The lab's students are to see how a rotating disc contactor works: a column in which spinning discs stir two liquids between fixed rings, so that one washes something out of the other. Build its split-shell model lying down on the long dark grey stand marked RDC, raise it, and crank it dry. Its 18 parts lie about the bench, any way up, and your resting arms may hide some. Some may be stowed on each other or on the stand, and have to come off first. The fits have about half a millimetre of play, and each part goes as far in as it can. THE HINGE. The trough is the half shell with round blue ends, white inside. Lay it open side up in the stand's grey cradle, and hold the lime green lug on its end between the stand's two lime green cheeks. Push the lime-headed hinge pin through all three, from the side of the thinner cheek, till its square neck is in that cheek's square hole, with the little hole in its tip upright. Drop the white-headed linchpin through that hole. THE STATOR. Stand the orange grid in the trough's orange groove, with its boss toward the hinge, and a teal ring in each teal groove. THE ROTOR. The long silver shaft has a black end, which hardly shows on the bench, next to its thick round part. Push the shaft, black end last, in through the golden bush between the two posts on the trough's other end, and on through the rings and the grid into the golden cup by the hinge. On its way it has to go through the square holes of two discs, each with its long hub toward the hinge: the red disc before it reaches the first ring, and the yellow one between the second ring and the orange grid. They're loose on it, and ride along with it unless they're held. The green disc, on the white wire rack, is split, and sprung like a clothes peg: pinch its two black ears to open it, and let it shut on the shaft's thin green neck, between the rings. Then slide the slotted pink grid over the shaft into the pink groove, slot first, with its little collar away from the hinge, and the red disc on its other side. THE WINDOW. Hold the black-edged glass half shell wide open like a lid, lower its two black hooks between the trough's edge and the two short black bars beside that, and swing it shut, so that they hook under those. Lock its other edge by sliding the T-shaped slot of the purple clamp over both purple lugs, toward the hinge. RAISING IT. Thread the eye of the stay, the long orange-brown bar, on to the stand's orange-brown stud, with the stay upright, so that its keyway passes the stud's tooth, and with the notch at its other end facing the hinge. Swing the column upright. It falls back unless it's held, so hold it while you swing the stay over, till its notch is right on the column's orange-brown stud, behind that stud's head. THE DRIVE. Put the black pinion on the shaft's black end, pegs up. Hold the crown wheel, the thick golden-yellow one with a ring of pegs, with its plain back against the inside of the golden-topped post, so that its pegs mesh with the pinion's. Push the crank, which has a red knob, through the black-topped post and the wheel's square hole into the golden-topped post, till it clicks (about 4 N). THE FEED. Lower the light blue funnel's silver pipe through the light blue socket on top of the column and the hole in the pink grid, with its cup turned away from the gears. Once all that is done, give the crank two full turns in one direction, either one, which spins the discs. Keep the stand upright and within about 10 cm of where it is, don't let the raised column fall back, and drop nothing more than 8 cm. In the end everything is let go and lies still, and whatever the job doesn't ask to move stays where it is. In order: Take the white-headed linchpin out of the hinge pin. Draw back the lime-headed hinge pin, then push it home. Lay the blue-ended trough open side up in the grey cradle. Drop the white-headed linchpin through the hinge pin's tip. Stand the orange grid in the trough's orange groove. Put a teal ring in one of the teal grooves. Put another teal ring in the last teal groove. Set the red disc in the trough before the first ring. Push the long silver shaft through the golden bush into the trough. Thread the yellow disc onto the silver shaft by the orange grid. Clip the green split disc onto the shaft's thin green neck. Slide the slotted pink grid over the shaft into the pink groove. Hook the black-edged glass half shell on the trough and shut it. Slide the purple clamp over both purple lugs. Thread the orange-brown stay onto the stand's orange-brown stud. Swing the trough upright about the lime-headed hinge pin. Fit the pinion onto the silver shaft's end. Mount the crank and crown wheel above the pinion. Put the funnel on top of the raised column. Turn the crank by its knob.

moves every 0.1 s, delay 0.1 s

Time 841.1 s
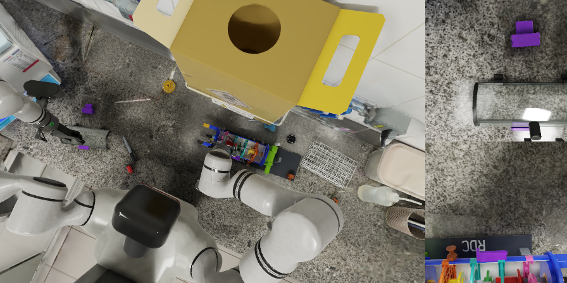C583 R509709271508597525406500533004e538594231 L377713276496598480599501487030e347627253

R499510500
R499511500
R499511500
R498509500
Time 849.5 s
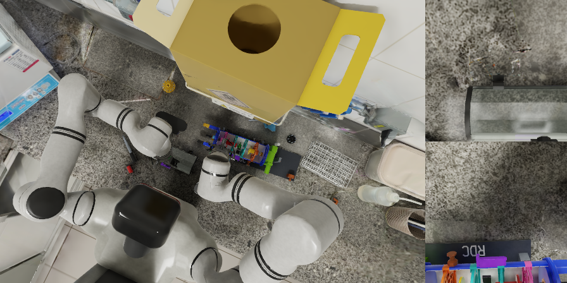C583 R508708268508597524406500533011e538593230 L459723255491598482591500459015e420647295

L499505500
L498505501
L498504501
L498502500
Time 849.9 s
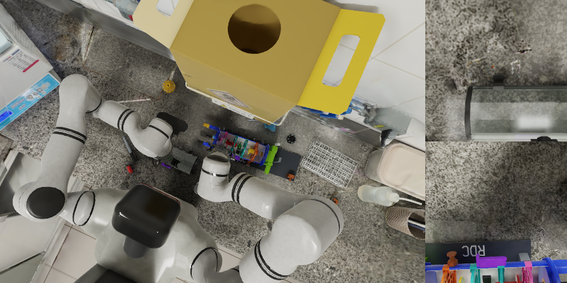C583 R508708268508597524406500533011e538593230 L459725255492598482591500459015e420648294

hold
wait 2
L499500500500500500514
L499500500500500500510
L499499500500500500507
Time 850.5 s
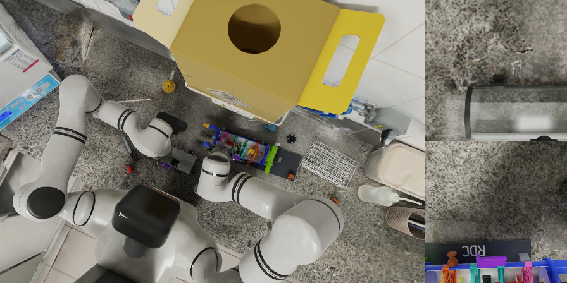C583 R508708268508597524406500533011e538593230 L459726255492598482591500459020e420649294

hold
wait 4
L501492502
L501483504
L502475506501501498500
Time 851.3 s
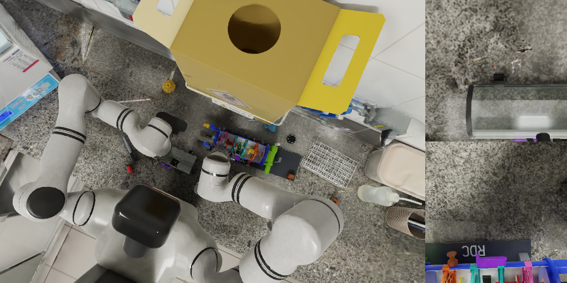C583 R508708268508597524406500533011e538593230 L459723255492598481591500459024e419647295

L502470507502501496500
L498478507503505491500
L493488507504509487500
L490495505503511487500
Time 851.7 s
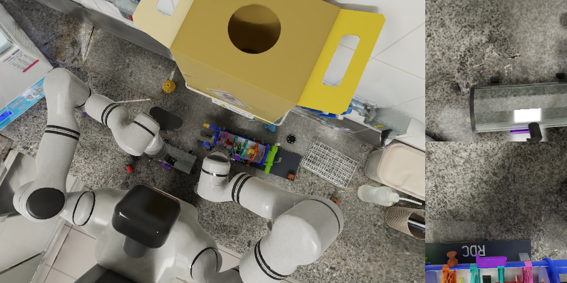C583 R508708268508597524406500533011e538593230 L459713257501599484588492453024e414642296

L489498505501513487500
L488500505499513488500
L487501505497512489500
L489502504497513489500e452518484
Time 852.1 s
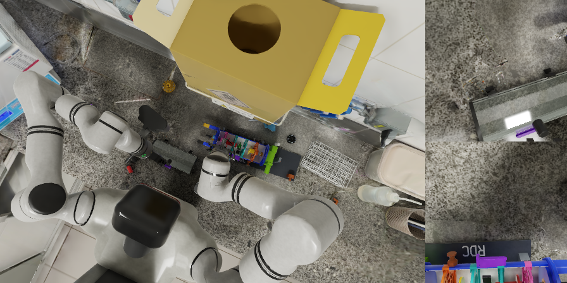C583 R508708268508597524406500533011e538593230 L454712259516597483573477435024e396645295

L488503502496512489500e454519480
L488503501497511488500
L489503502498510487500
L489503502500509486500
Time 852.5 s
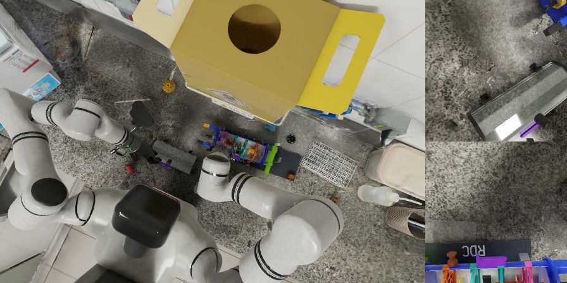C583 R508708268508597524406500533011e538593230 L451713260530592475552463423024e377652286

L490503502501508486500
L489504501503508486500
L490503501504507485500
L490503501506506486500
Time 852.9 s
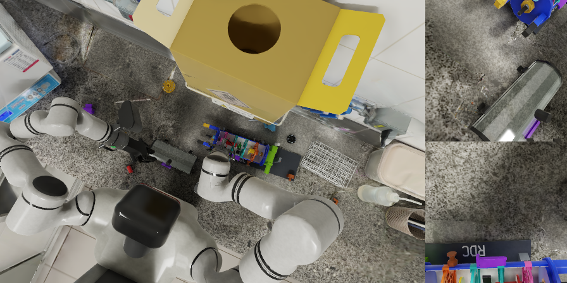C583 R508708268508597524406500533011e538593230 L447714261545585474529458414024e361657270

L491504501507505486500
L492504500509505487500
L492503501510504488500
L492503502512504489500
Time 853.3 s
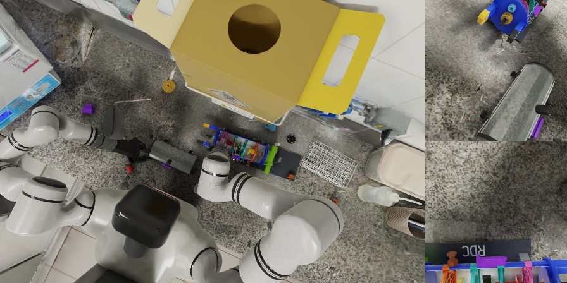C583 R508708268508597524406500533011e538593230 L443715262559578480512467406024e352660250

L491503502512504489500
L491503502512505489500
L492504503512505490500
L492504503512506490500
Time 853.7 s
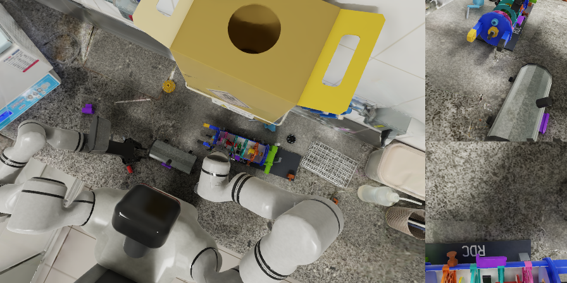C583 R508708268508597524406500533011e538593230 L439716264569571488498486401024e351663231

L492503503512507489500
L492503503511507489500
L493503503510508489500
L494502503510509488500
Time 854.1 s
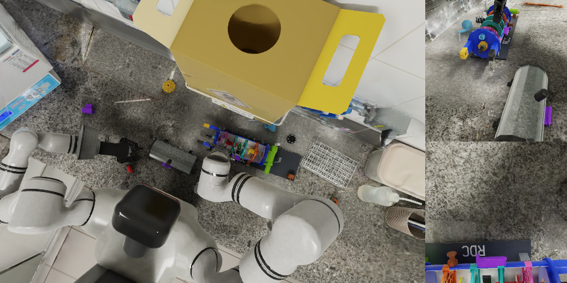C583 R508708268508597524406500533011e538593230 L435718265578562492484507401024e354666222

L494502503510509488500
L495502503510509488500
L496502502510509487500
L498502502509510487500
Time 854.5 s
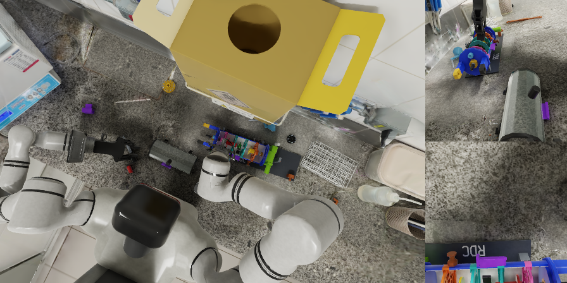C583 R508708268508597524406500533011e538593230 L431719266586550489473526407024e357670223

L499502502509510487500
L501501502509510486500
L503501500508510486500
L506501500505508488500
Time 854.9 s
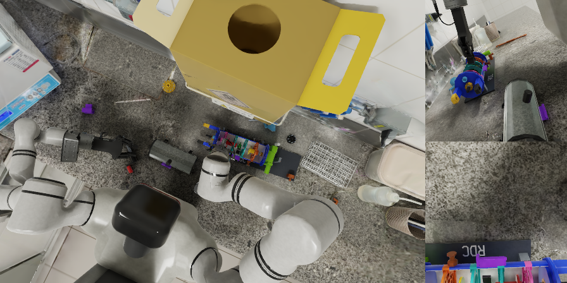C583 R508708268508597524406500533011e538593230 L430721267592535482467545417024e360676231

L507501499503506491500
L507500499503506492500
L506500498502506493500
L504500499501503496500
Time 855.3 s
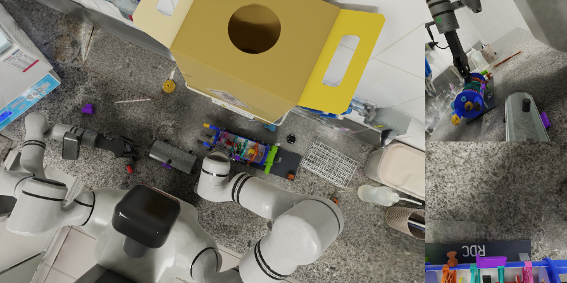C583 R508708268508597524406500533011e538593230 L432721266594524475466554423024e363679240

L502500500
hold
hold
hold
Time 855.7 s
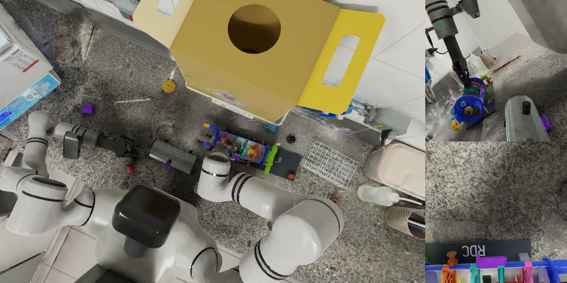C583 R508708268508597524406500533011e538593230 L432721266594522474466555424024e365680241

L513500494500500500506
L524500489500500500506
L528501487
L528501488
L528501488
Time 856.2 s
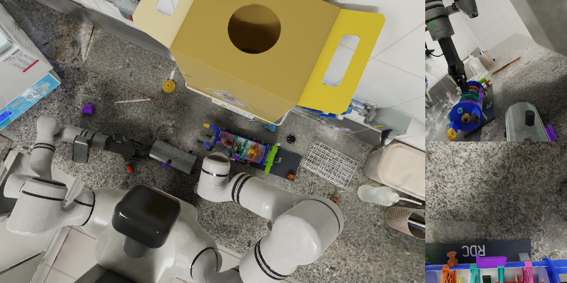C583 R508708268508597524406500533011e538593230 L442721262594522473465555424029e367682236

L528502489
L517502494
L515502495
L517503494
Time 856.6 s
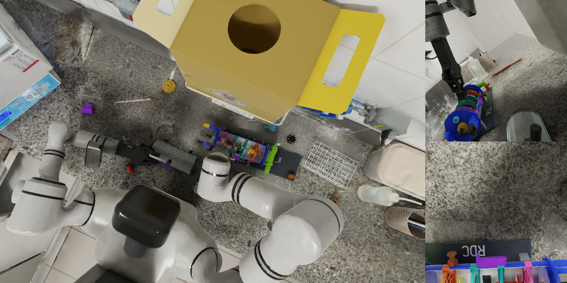C583 R508708268508597524406500533011e538593230 L451721258594522473466555424029e370685231

L518503494
L511502498
L508502498
L509502498
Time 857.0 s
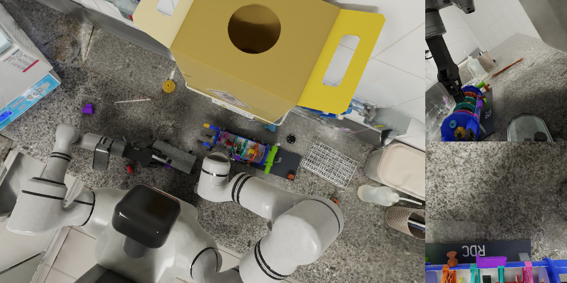C583 R508708268508597524406500533011e538593230 L456722257594522474466555424029e373686229

L509502498
L507502498
L505501498
L504501499
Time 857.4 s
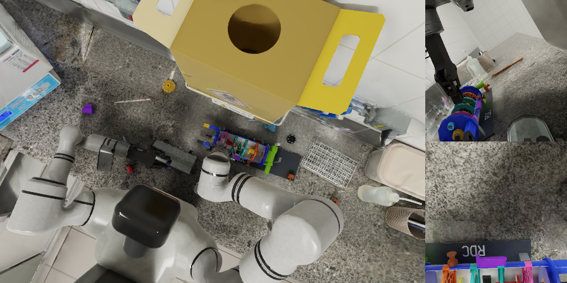C583 R508708268508597524406500533011e538593230 L459723256594522474466555424029e374687228

L505501499
L506502499
L505502499
L503501499
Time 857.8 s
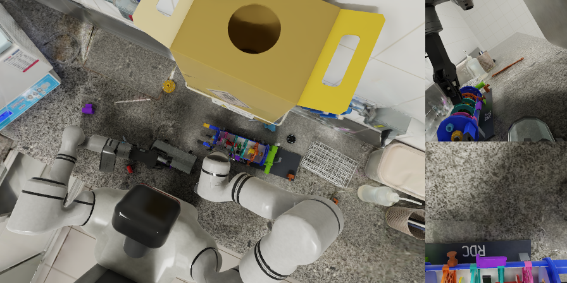C583 R508708268508597524406500533011e538593230 L461723255594522474466555424029e375688228

hold
hold
hold
hold
L500500500500500500470
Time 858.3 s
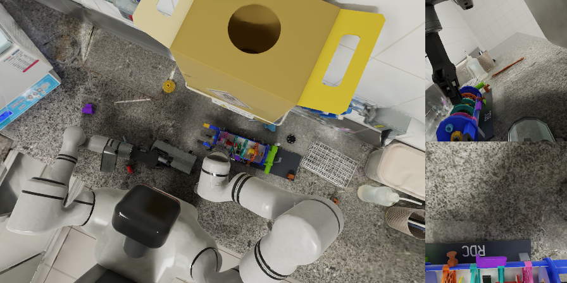C583 R508708268508597524406500533011e538593230 L461723255594522474466555424029e375688228

L500500500500500500470
L500500500500500500483
L500500500500500500486
L500500500500500500486
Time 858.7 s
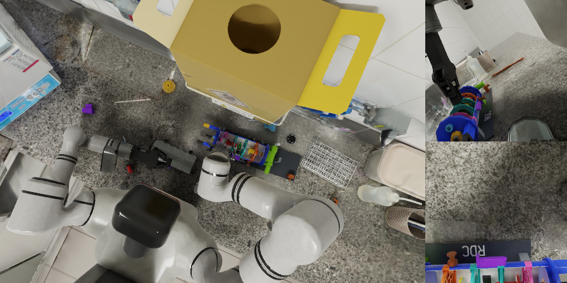C583 R508708268508597524406500533011e538593230 L462723255594522474466555424015e375688228

L500500500500500500486
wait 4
R502491497499508502517 L500495500
R503482493499516505517 L500491500
R506481494501519506512 L500485500
R510485492500518505500 L500481501
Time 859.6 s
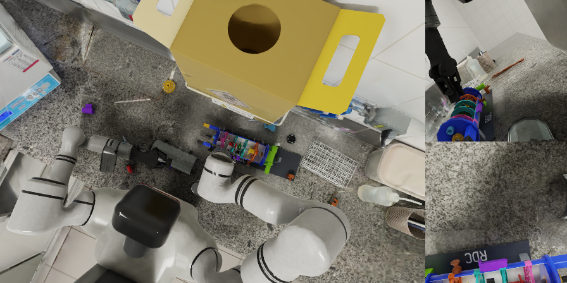C583 R508704266507597522412496547026e540591227 L462721255594522473465555424015e375688227

R513489490499518504500 L500476502500500491490
R515491490500519505500 L501473504499501483490
R515494489500517504500 L505467506496502482490
R515495490499516504500 L509462508495503484490
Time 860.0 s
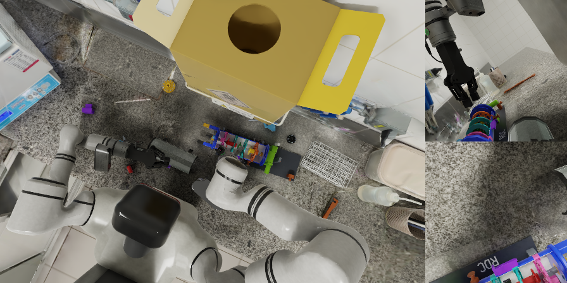C583 R514699262506598520427491568028e544588220 L462712256596508473473558423015e375688229

R511496493499512503500 L507470507496502488490
R512498493500512502500 L509471508496502490490
R512498492500512503500 L512468510494503491490
R513498491499512503500 L514465512494504491490
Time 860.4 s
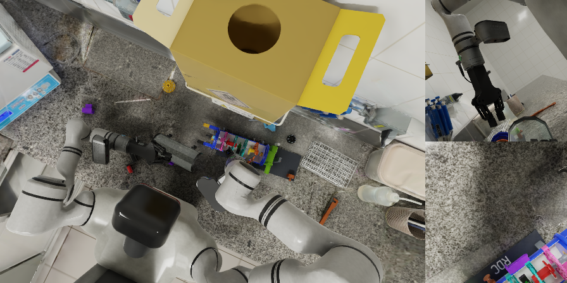C583 R518698259506598519442488580028e547587214 L466700259595491470480555419015e379690235

R508499495500508502500 L508477507497503494490
R508500494500508501500 L511479508496503495490
R511499492499511502500 L516475512493504496490
R514499491499512503500 L520470515493504495490e507499523
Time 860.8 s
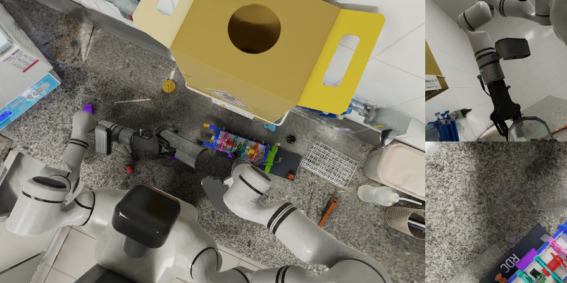C583 R522697256505598517454487588028e549587210 L470690263592481467479550416015e382691241

R509499495500508502500 L513480509497502496490e502498516
R509500494500508502500 L514484510496503499490
R511500492499511502500 L521482513493504500490
R514500490499513502500 L527478516492505500490
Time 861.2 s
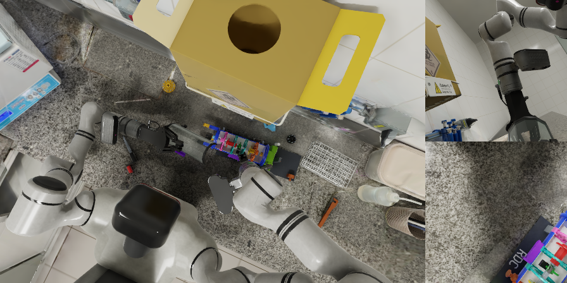C583 R526697254504599516467486593028e551586206 L478682268590476464477543413015e385690249

R508500494500508502500 L517485509495503499490
R509500493499508502500 L519489509495503501490
R512501491499511502500 L526490512492505503490
R515500491499513502500 L532487514492505503490
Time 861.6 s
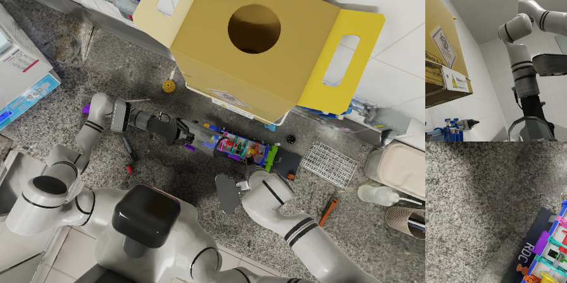C583 R531697251504599515480486597028e553586201 L487677273589474462471532410015e390690257

R509500494500508502500 L520491508495503502490
R510500493500509502500 L521496507494503503490
R513501490499512502500 L529499510491504506490
R514501489499513502500 L531497510492505507490e519488525
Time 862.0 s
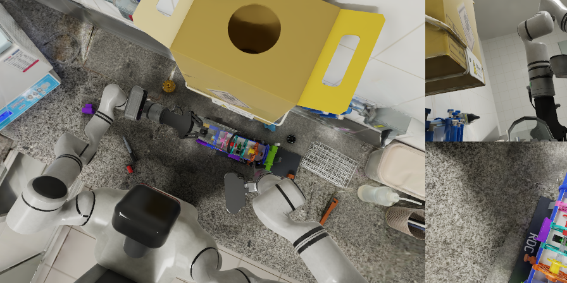C583 R535697248503599514495487599028e554586197 L497676277589476461465520409015e397687265

R516501489499514502500 L531501508492505508490e519487523
R518502488499516503500 L532505510491504509490
R514501490499513502500 L526504507493503507490
R515501489499514502500 L526505504493502509490
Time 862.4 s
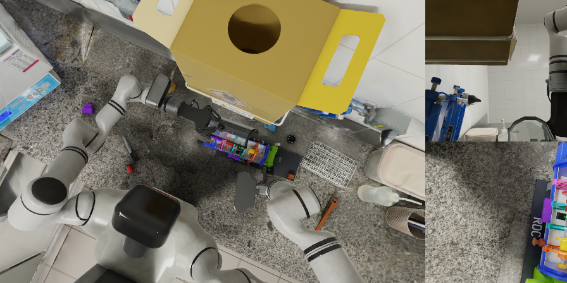C583 R542698243503599511515488598028e555587191 L510678281589482458458503409015e405682274

R519502487499516502500 L529510505490503512490
R515502490499512502500 L521507504494502508490
R515502490499513502500 L520508501494502509490
R519502486499517502500 L524514501491502513490
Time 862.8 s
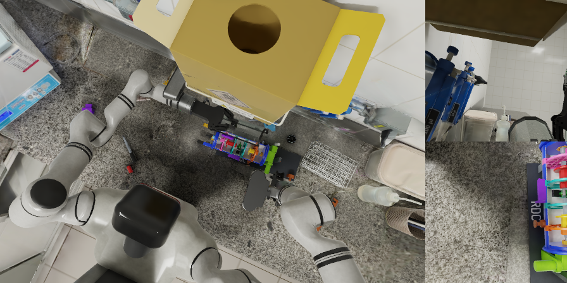C583 R548698239502600509533490594028e556587187 L519682283590490457456486411015e412678279

R523503483499520502500 L524517500491501515490
R523504482499520503500 L521515498492501515490
R523504482498520503500 L516515497493501516490
R523504482498520502500 L512514497493500516490
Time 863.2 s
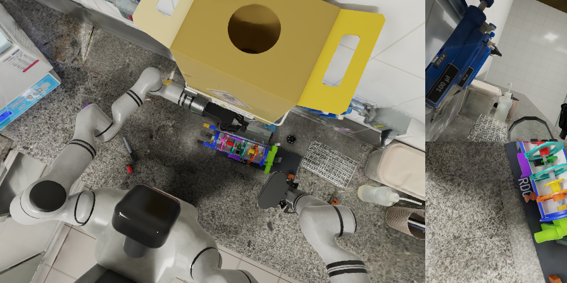C583 R557700232501600507558494581028e556587182 L528691283590505456461463416015e418674282

R523504482498520502500 L507512495494499516490
R523505482498520502500 L503511494494499517490
R522505481498520501500 L500504498498500509490
R521506481498520501500 L500499503
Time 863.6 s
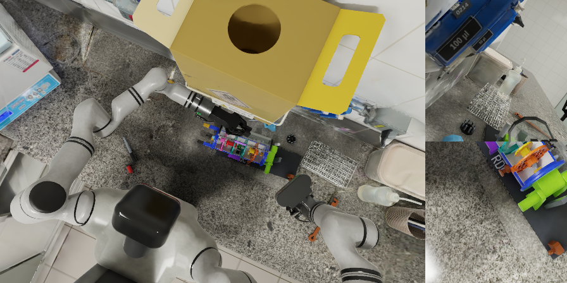C583 R566701225500600504578498562028e556588179 L531696280587522455472447420015e418670284

R522506482498519502500 L501497502
R523506481498519502500 L501497501
R521507480498520501500 L500497500
R520508480498520501500 L500497500
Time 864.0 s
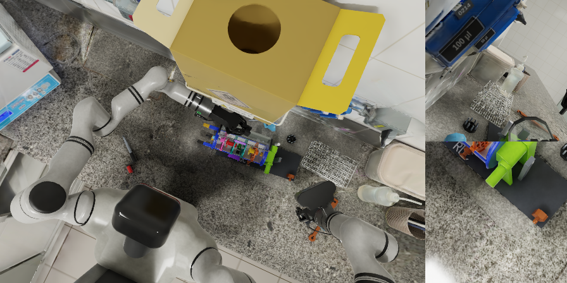C583 R575704217499600502593500538028e556588178 L531697280586523455472447420015e418670285

R520508481498519501500 L500497501
R520509481497520501500
R520510481497520501500
R519510481497519501500
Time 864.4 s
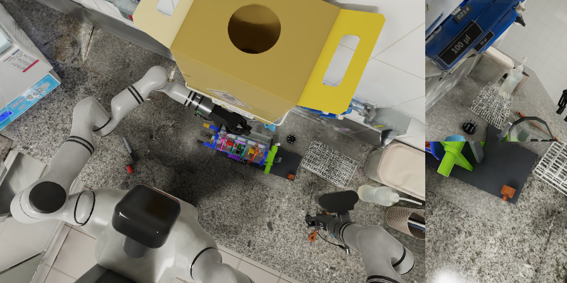C583 R584707210498600500600502510028e558590179 L531696280586523455472447420015e418669285

R517511481497519501500
R516512481497519501500
R516513481497519501500
R515514482497519501500
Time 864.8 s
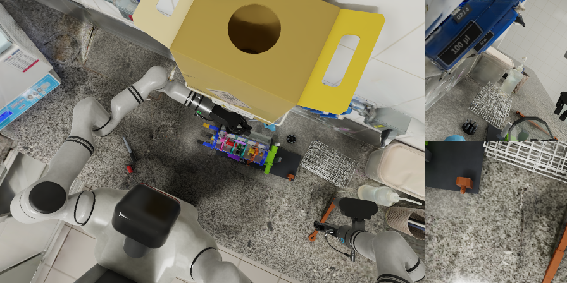C583 R592711202497600497598502482028e561593182 L531696280586522455472447420015e418669285

R507509489498511501500
R504509491498510500500
R507511492499512500500
R508512490498511500500
